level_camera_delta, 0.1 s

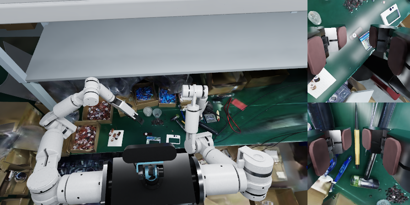R 254 1237 545, -1 100 0, -71 0 -71, 30. L -118 1100 525, 43 90 -2, 71 -35 -61, 53. Camera 1277, -1 86 52, 100 2 0

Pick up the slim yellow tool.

R500504500500500500499 L502501499500500500499
